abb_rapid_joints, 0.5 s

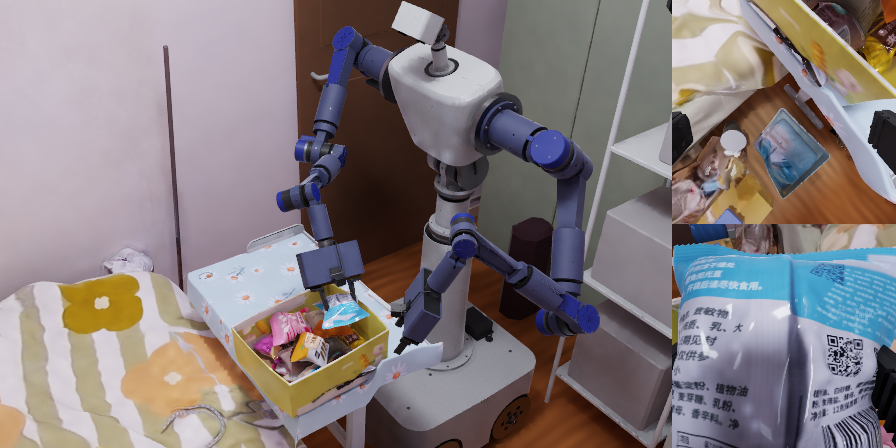R joints -28 119 62 -50 26 70 -41, 514 242 198, 13 63 -77, 98 -20 0, 63. L joints 34 57 -64 -110 -53 100 -1, 471 413 213, 32 -27 -91, -64 -76 0, 82. Camera 1245 1294 1315, -46 -68 -56, -83 56 0
T_ROB_R: MoveAbsJ [-28.4,119.2,62.2,-49.8,26.1,70.0,-41.0], vmax, fine, tool0;
T_ROB_R: g_MoveTo 62.8;
T_ROB_L: MoveAbsJ [34.3,57.0,-63.9,-110.2,-52.8,100.3,-0.6], vmax, fine, tool0;
T_ROB_L: g_MoveTo 81.8;

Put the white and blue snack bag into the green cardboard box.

T_ROB_R: MoveAbsJ [-25.3,121.9,65.3,-28.9,30.0,56.8,-53.7], vmax, fine, tool0;
T_ROB_R: g_MoveTo 60.3;
T_ROB_L: MoveAbsJ [34.0,57.3,-63.6,-110.1,-52.7,100.5,-0.8], vmax, fine, tool0;
T_ROB_L: g_MoveTo 82.0;
